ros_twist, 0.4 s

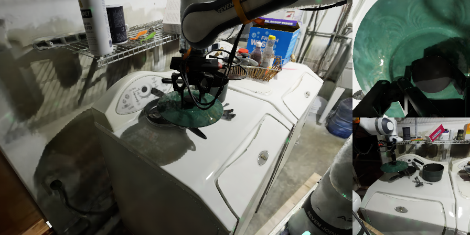R 481 101 171, -2 0 -100, 70 72 -1, 54. Camera 14 523 541, 65 -49 -58, -60 -80 1

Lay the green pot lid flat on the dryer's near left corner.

twist: {linear: {x: -0.060, y: 0.098, z: -0.015}, angular: {x: 0.00, y: 0.00, z: 0.00}}
gripper: {position: 0.014}
